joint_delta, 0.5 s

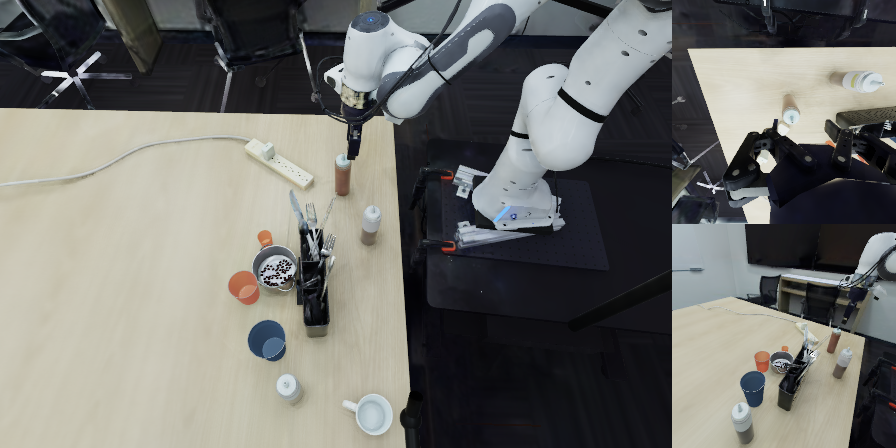R joints 2 -12 -5 -153 0 144 -9, 427 -25 222, 6 1 -100, -7 100 0, 81. Camera 390 642 982, 6 -49 -87, -99 -12 0

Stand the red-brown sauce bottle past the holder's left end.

R500526500503499535501501
